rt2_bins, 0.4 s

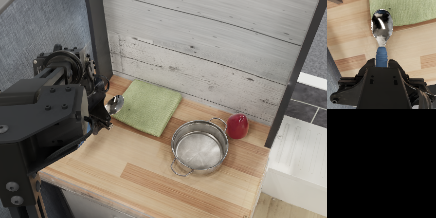R 292 151 53, 2 0 -100, -22 -98 -1, 20. Camera -20 -119 625, 55 24 -80, 40 -92 0

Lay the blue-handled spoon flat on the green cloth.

0 164 110 132 129 125 75 255
